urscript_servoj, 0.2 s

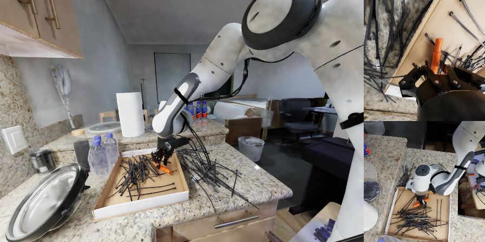R joints 13 28 10 -115 2 151 -1, 586 262 28, 8 15 -99, -37 92 11, 42. Camera 7 420 416, 87 -43 -25, -45 -89 -3
servoj([0.2300, 0.4908, 0.1733, -2.0069, 0.0277, 2.6383, -0.0125])
rq_move(134)

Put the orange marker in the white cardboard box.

servoj([0.2277, 0.4831, 0.1746, -2.0127, 0.0275, 2.6339, -0.0123])
